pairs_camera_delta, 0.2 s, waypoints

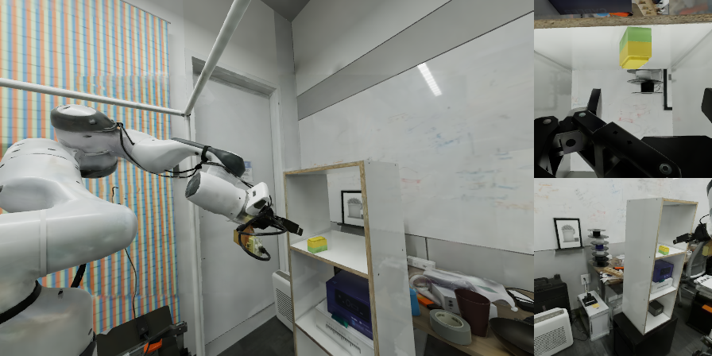R 85 174 541, 77 47 44, -52 7 85, 88. Camera 253, -6 -100 4

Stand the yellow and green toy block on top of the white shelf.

position x=+7 y=+3 z=+7 rotation rx=+0.6 ry=+2.2 rz=-0.1
